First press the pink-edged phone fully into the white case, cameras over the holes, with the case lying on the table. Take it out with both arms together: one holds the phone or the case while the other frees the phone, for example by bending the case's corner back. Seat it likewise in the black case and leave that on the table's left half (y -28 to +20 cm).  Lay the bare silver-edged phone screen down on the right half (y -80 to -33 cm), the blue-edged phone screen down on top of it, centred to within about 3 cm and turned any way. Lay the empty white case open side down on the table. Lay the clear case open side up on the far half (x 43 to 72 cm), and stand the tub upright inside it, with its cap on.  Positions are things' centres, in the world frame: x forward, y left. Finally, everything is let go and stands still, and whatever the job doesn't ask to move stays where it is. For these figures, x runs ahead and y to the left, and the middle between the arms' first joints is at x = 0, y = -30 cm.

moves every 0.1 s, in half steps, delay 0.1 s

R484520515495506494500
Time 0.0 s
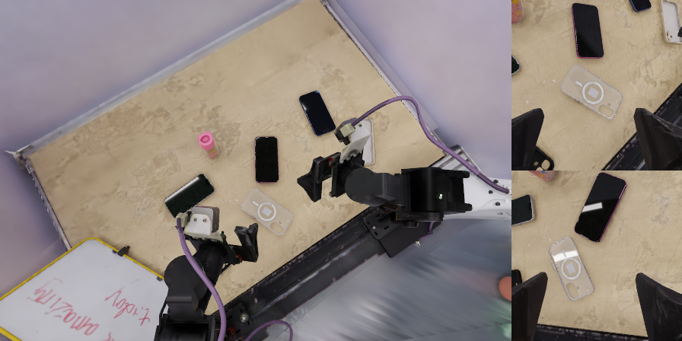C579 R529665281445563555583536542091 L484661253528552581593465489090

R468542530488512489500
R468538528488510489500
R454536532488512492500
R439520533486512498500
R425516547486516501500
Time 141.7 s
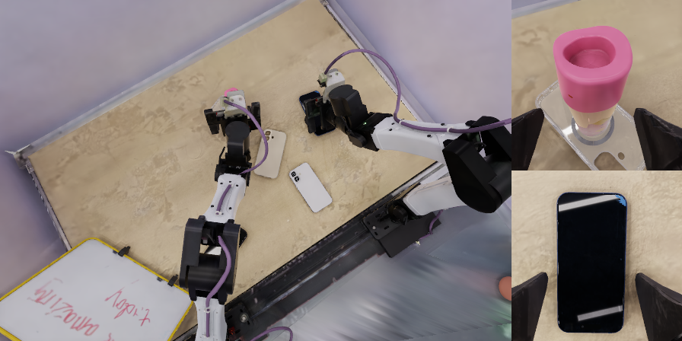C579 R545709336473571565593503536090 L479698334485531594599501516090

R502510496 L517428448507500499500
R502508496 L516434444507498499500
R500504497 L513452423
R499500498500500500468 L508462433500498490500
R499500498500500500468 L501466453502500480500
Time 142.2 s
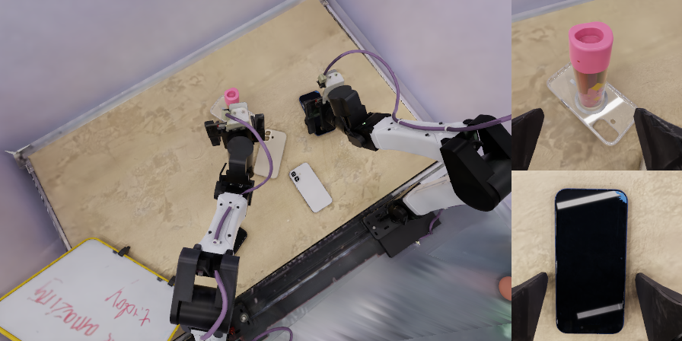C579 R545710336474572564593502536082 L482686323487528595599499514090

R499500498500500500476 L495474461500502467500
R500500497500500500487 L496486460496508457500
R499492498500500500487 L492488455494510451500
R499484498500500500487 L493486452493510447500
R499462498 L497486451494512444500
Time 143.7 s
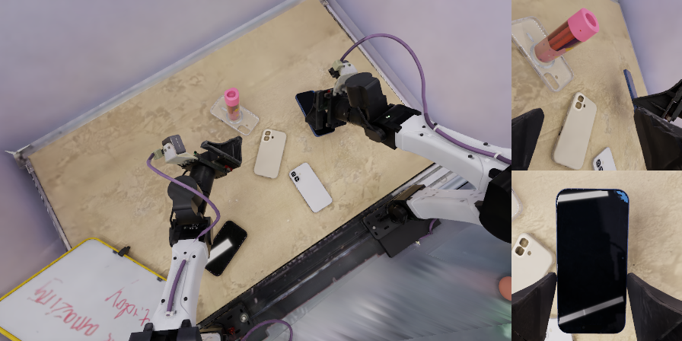C579 R538690327452570553587536533072 L476672301521523595561421506090

R415428425478492559490 L505468452502516442500
R415432422478492559490 L506468449502516442500
R417436421478492559490 L505466452501516443500
R418432425479492560490 L507464451504516443500
R416426429481492563490 L507460451504516443500
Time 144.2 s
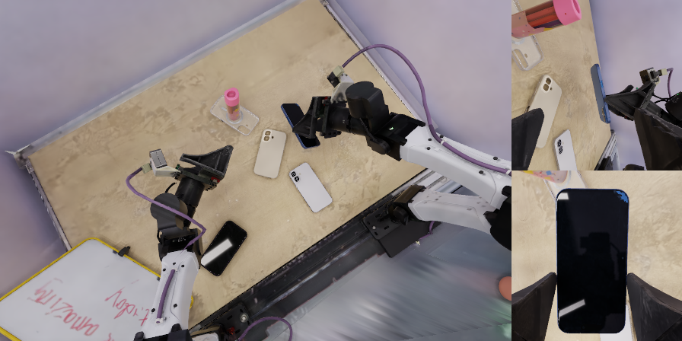C579 R527684315434562542575561527072 L474668295531515594534406503090

R416420429483492565490 L516462456504516443500
R414414430483494565490 L525462464504516443500
R414410430484494566490 L523472477503514459500
R417404433483494569490 L516486485500510474500
R419402434483494569490 L509506493497506487500
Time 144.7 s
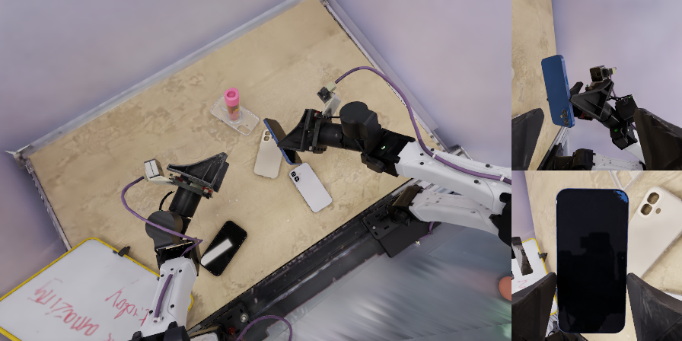C579 R513678301417545532552584516072 L476659289540499592503400497090

R421402435483496569490 L506520495494504492500
R440416456489496554490 L505526496492504496500
R446422464490500551490 L505530496490504497500
R454424475490502549490 L505530496492502499500
R454428470492502547490 L503524498494502499500
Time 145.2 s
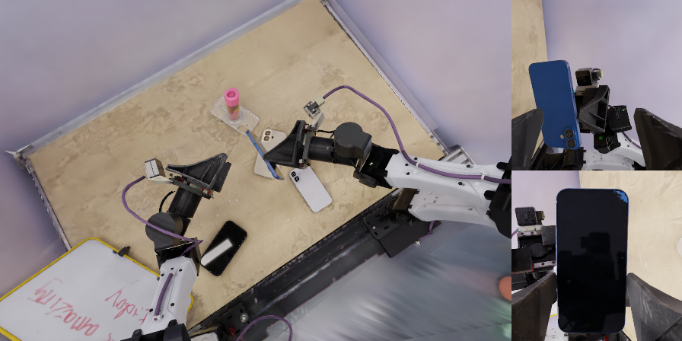C579 R502671292407526525528596507072 L477659288541499591500400498090

R466438473495500539490 L502514499
R471440480497502538490
R476440486499504537490 L500496500
R475444484499504534490 L500494500
R478450482498502530490 L500494500
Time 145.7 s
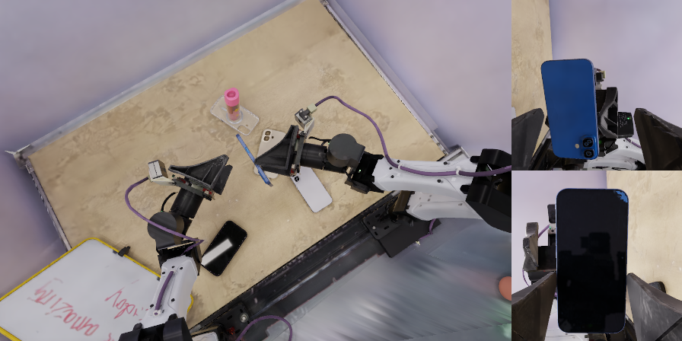C579 R496668287404515523516599501072 L477662288542501591500400501090

R483448485500502528490 L500494500
R484448487500502528490 L498496501
R484450487501502527490 L500496500
R483452485501502527490 L500496500
R488454489501502524490
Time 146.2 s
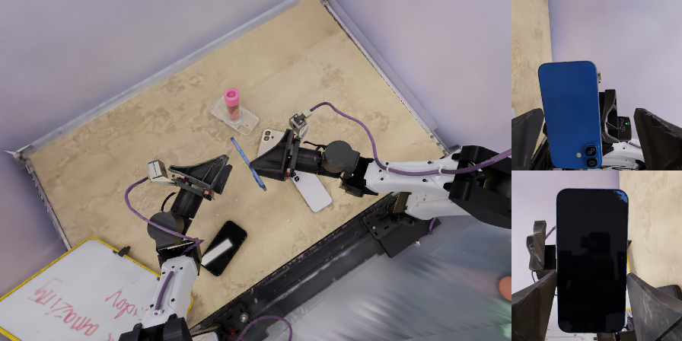C579 R493667285403510523510600498072 L477662288542500591500400500090

R492452493503502523490
R498452497503502520490
R498454497505502519490
R498458497505502516490
R499460496505502516490
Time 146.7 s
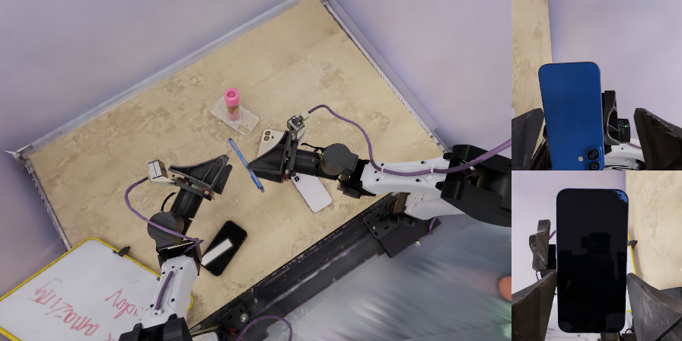C579 R492666285403507523506600497072 L477662288542500591500400500090

R499462496504502515490
R500470497504500512490
R502478499503500508490
R501486502
R503492500
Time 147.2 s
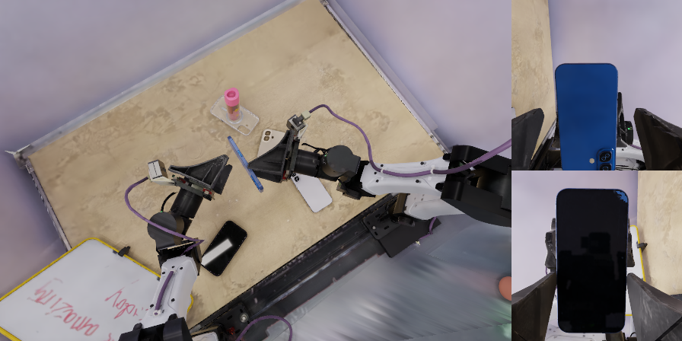C579 R492662284403501524501600499072 L477662288542500591500400500090

R503494500
R501496502
hold
hold
hold
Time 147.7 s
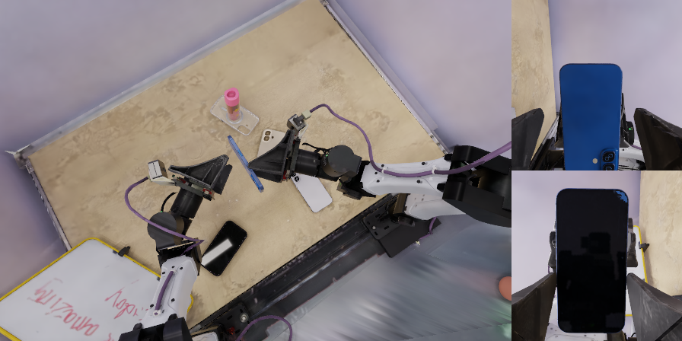C579 R492661284403500524500600500072 L477662288542500591500400500090

hold
L512496503
L522496505
L526496507
L527496509
L520496509
L515496509
L515496509
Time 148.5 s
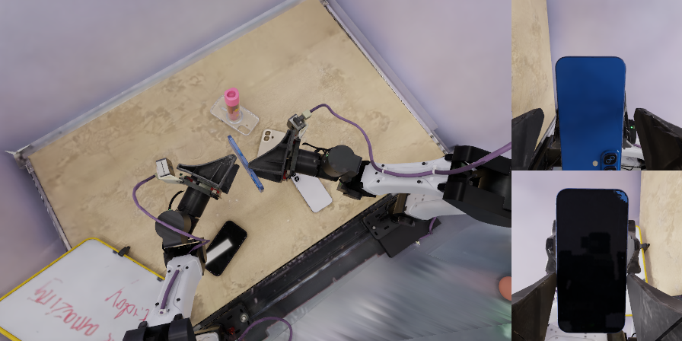C579 R492661284403500524500600500072 L482662289543500590500400500090

L512496508
L512498508
L512498508
L508498507
L505498506
